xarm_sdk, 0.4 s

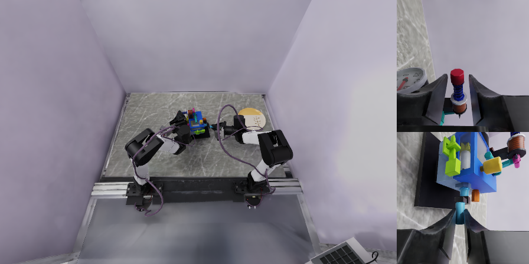R 356 -96 109, 29 91 -30, 55 10 83, 14. L 396 115 187, 89 46 0, 2 -4 100, 37. Camera -196 22 937, 53 -3 -85, -2 -100 2
right.set_servo_cartesian([355.6, -96.5, 108.8, 109.6, -28.1, 152.9])
right.set_gripper_position(137)
left.set_servo_cartesian([395.9, 114.9, 187.2, 89.9, -2.5, 117.5])
left.set_gripper_position(369)

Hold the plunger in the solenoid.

right.set_servo_cartesian([385.1, -92.4, 128.8, 106.7, -25.5, 154.5])
right.set_gripper_position(0)
left.set_gripper_position(375)
